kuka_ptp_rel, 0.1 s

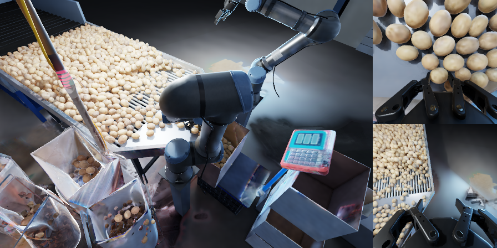R joints -73 -54 -111 -76 82 14, 376 -447 638, 50 1 -87, 1 -100 -1, 87. L joints -130 -79 -153 -37 90 -7, 110 117 217, -1 0 -100, -57 -82 0, 51. Camera -318 678 1110, 43 -48 -76, -75 -66 -1

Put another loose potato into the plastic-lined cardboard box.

R: GRIP(87.5)
L: PTP_REL {A1 0.40, A2 3.94, A3 1.40, A4 -5.19, A5 0.00, A6 0.09}
L: GRIP(10.6)
